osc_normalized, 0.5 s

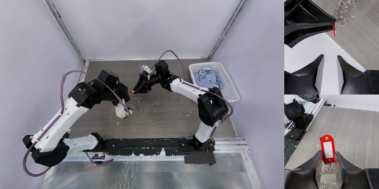R 274 71 226, -32 94 -9, 94 31 -11, 22. L 234 118 296, 37 -48 -79, -30 74 -59, 24. Camera -112 15 856, 49 2 -87, 0 -100 -3

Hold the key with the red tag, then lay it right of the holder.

[0.000, 0.002, -0.006, -0.001, -0.001, -0.007, 1.00, 0.000, -0.003, -0.001, 0.000, 0.000, 0.000, 0.47]
